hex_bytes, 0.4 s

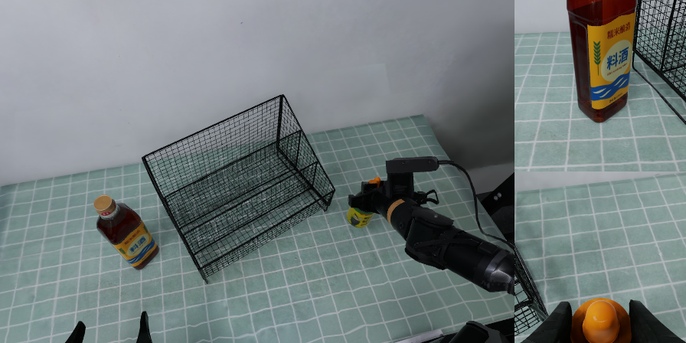R 243 596 369, -3 65 76, 100 -1 5, 30. L -250 629 107, -15 33 93, 99 3 15, 100. Camera 790, 0 83 56, 100 0 0

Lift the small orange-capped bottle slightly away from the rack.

76B838882805805804FFF800800800800800800000
